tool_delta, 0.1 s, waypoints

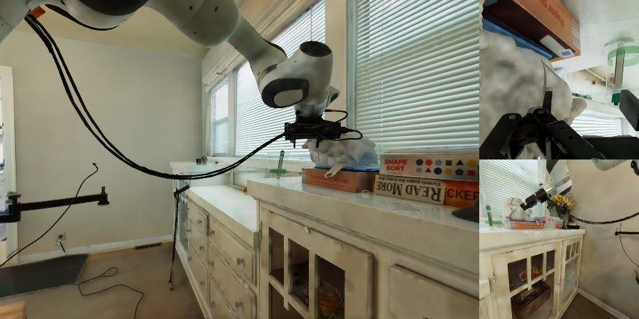R 224 -26 793, 15 59 79, -98 -1 20, 70. Camera 114, 0 3 100, 100 1 0

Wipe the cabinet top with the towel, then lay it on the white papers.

R507492529491493493501
